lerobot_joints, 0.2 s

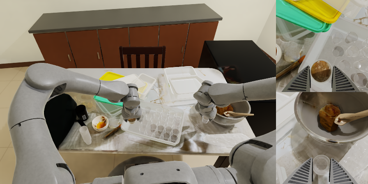R joints 50 -62 -160 -128 163 26 -63, 485 -392 115, 28 -34 -90, -76 -65 0, 41. L joints -29 23 130 -111 -169 -2 53, 530 39 100, 35 1 -94, 4 -100 1, 56. Camera -112 41 914, 73 -5 -68, -9 -100 -3
{"right_j1.pos": 49.6, "right_j2.pos": -61.7, "right_j3.pos": -159.5, "right_j4.pos": -127.9, "right_j5.pos": 163.2, "right_j6.pos": 25.8, "right_j7.pos": -62.6, "right_grip.pos": 34, "left_j1.pos": -29.4, "left_j2.pos": 23.4, "left_j3.pos": 130.0, "left_j4.pos": -110.6, "left_j5.pos": -169.1, "left_j6.pos": -1.7, "left_j7.pos": 53.4, "left_grip.pos": 47}

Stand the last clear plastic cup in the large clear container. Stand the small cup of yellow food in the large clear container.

{"right_j1.pos": 49.6, "right_j2.pos": -61.7, "right_j3.pos": -159.5, "right_j4.pos": -127.9, "right_j5.pos": 163.2, "right_j6.pos": 25.8, "right_j7.pos": -62.6, "right_grip.pos": 34, "left_j1.pos": -24.5, "left_j2.pos": 20.0, "left_j3.pos": 130.3, "left_j4.pos": -107.2, "left_j5.pos": -169.1, "left_j6.pos": -6.5, "left_j7.pos": 53.1, "left_grip.pos": 45}
